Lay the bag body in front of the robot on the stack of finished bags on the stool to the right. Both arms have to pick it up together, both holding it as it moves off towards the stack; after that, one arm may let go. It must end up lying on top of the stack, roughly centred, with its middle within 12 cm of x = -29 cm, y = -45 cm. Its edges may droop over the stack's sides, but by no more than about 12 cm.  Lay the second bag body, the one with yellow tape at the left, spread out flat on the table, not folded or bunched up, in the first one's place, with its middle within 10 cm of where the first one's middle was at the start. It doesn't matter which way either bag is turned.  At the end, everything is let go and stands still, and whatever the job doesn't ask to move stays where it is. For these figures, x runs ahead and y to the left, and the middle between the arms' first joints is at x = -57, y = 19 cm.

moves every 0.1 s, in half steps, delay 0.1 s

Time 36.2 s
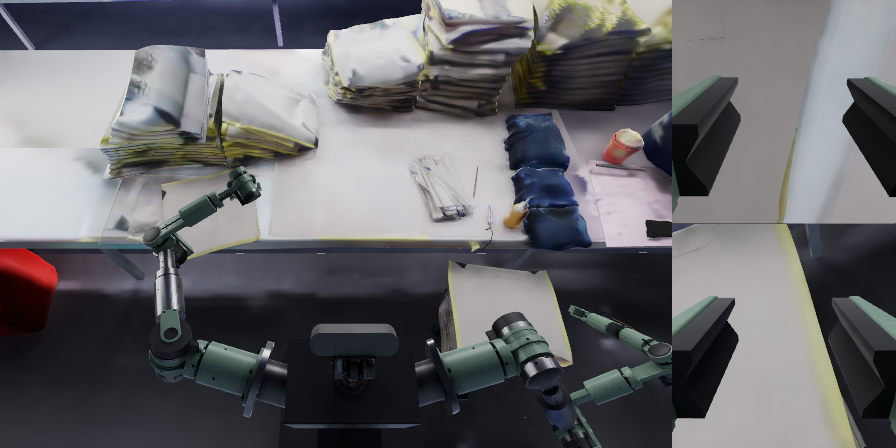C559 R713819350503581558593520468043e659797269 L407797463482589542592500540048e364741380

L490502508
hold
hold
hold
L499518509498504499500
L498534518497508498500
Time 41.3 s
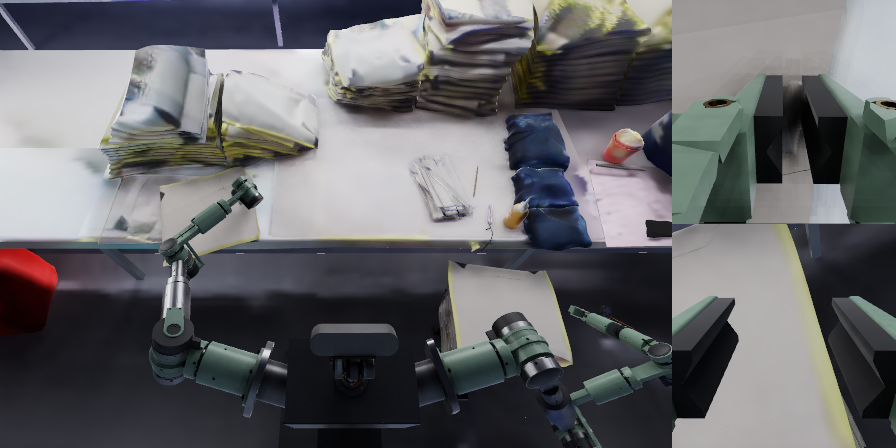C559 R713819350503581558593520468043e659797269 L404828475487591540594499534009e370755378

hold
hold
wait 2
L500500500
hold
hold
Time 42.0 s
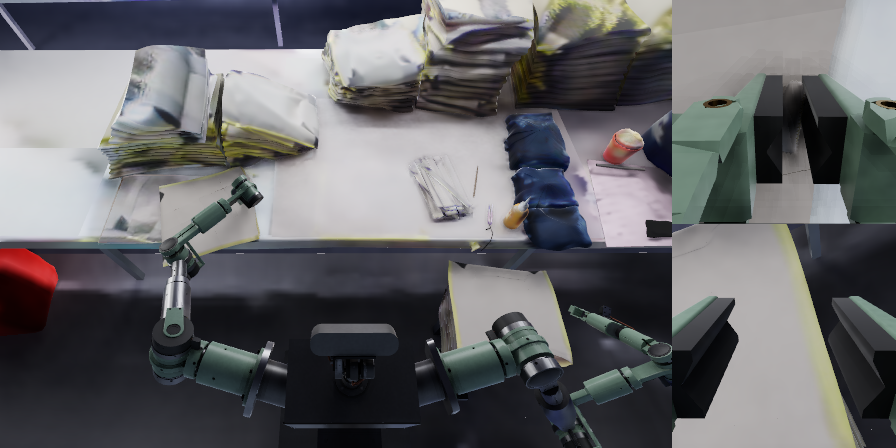C559 R713819350503581558593520468043e659797269 L403828475487591539594499534009e371754378

hold
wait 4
L514496497
L531490496
L567488491500504500491
L601486486500510500491
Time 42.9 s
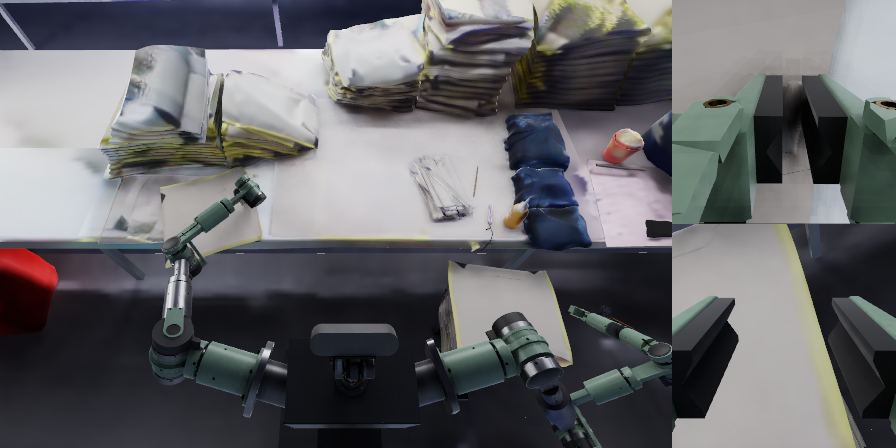C559 R713819350503581558593520468043e659797269 L408828474486591538594500534009e373754379

L612492477500516500492
L609496467500520500491
L604498460500524500492
L603500454500528500492e527526496
L599500449500532500492e526528493
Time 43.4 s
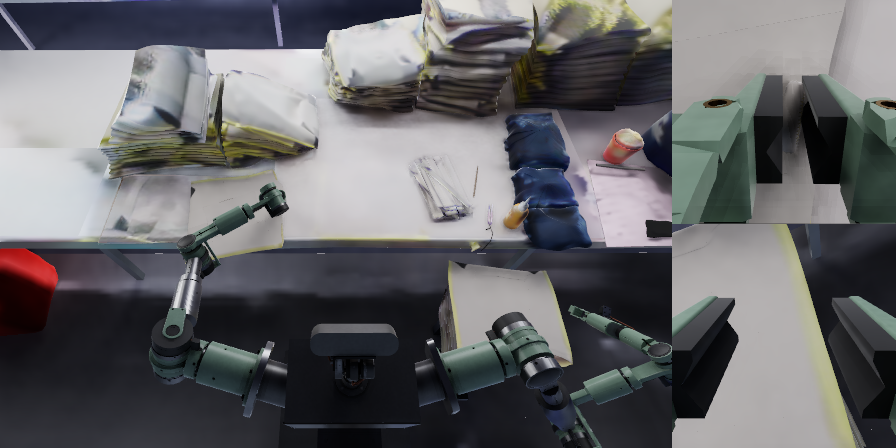C559 R713819350503581558593520468043e659797269 L437826466493591541599500516009e384756382

L599502445500532500492
L598500446500532500492
L598500446500534500492
L600500450500534500492
L603500454500534500492
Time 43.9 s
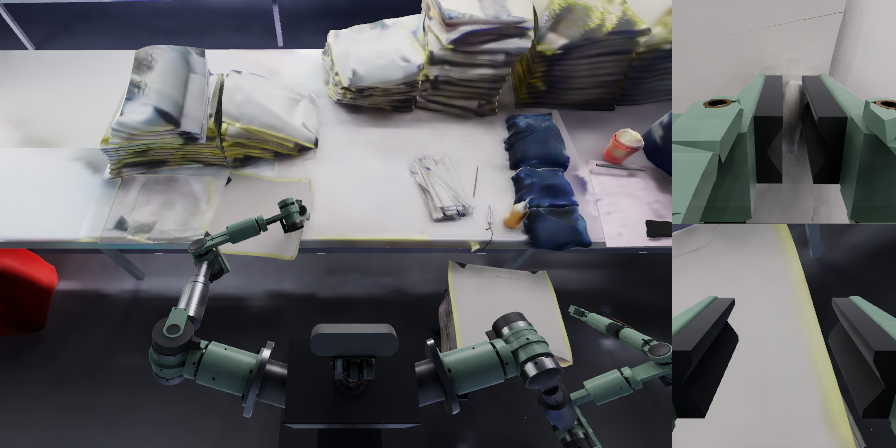C559 R713819350503581558593520468043e659797269 L463826451506591541599501485009e391760381

L603500457500536500492
L604498460500538500492e552512497
L592498464501538498492e541512495
L580500463499538497491
L563500471501538498492
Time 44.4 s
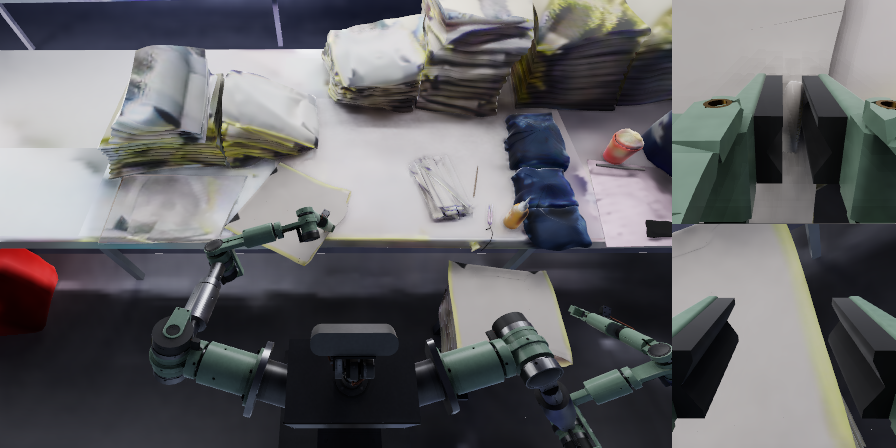C559 R713819350503581558593520468043e659797269 L490826440520591536587501450009e402762381

L553498479505540496492
L546500484505540496492
L542500486507538497492
L545500486507538497492
L545500486507538497492
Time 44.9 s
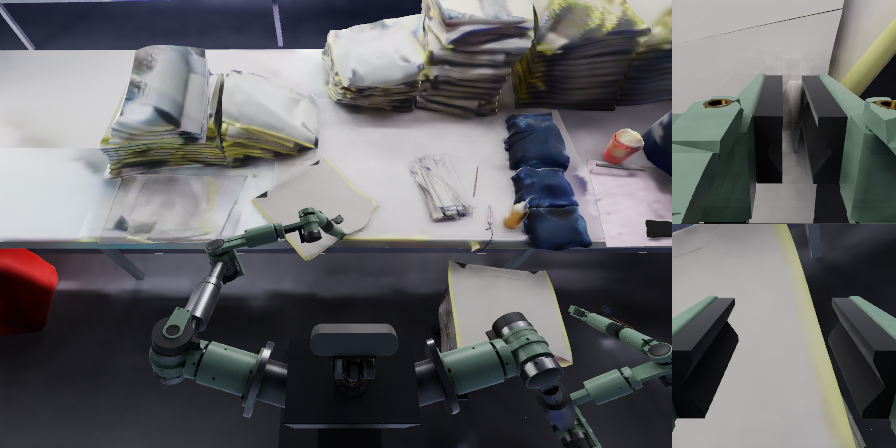C559 R713819350503581558593520468043e659797269 L504826435535589530561502421009e404762381

L545500489507536497492
L545500489507538497492e520502498
L546498491508538498492e527500498
L549500493508536498492
L552502497508538498492
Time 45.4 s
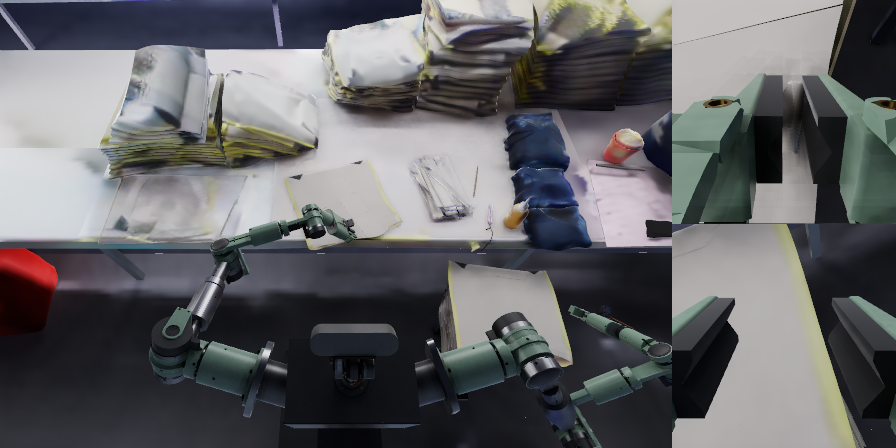C559 R713819350503581558593520468043e659797269 L516827432547586521528508404009e408761381

L554504501507538500492
L548504502506530499492
L541502502506524499492
L527502503504516500492
L518502502503508499492
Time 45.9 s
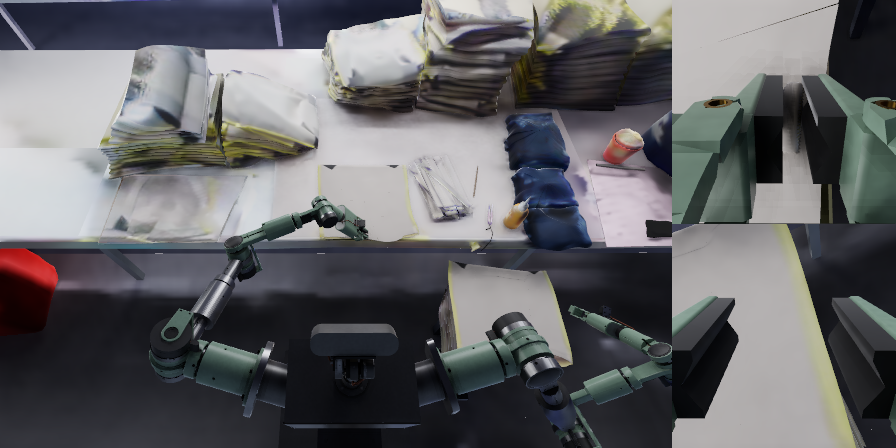C559 R713819350503581558593520468043e659797269 L528827433552585512498515401009e419757382

L507500500
hold
hold
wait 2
L500500500499500502524
L500500500499500502524
